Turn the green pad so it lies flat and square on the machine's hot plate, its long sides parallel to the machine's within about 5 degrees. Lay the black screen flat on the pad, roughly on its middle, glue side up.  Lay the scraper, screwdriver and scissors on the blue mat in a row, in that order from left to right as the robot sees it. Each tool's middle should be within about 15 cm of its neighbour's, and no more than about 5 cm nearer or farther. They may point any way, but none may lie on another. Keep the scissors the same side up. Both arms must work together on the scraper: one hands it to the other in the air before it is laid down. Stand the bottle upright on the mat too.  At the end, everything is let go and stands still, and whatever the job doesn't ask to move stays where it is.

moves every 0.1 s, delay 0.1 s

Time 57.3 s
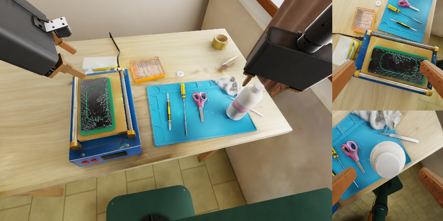C559 R567578320505599513593500463072e552471242 L455564318544586524548499412072e355527277 E489560

R498467498
R499478499
R499489499
R500498499
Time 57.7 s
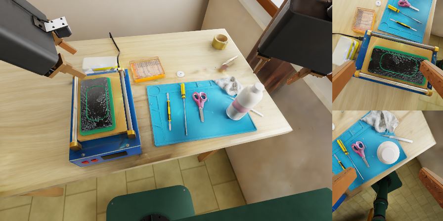C559 R566565319505599514593500463072e553471235 L455564318544586524548499412072e355527277 E489560

hold
hold
hold
hold
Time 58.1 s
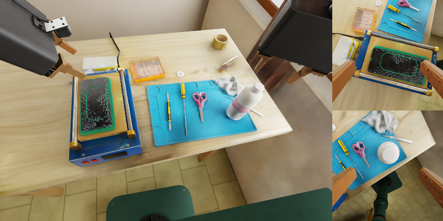C559 R566565319505599514593500463072e553471235 L455564318544586524548499412072e355527277 E489560

hold
hold
hold
hold
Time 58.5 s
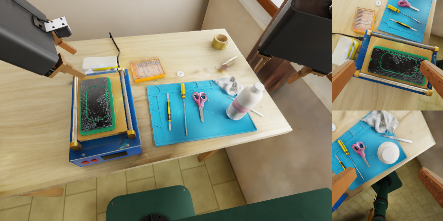C559 R566565319505599514593500463072e553471235 L455564318544586524548499412072e355527277 E489560

hold
hold
hold
hold
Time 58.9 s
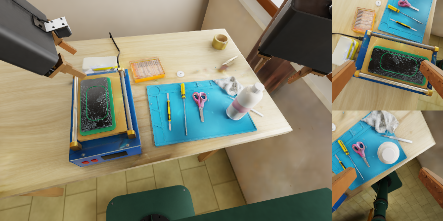C559 R566565319505599514593500463072e553471235 L455564318544586524548499412072e355527277 E489560

done
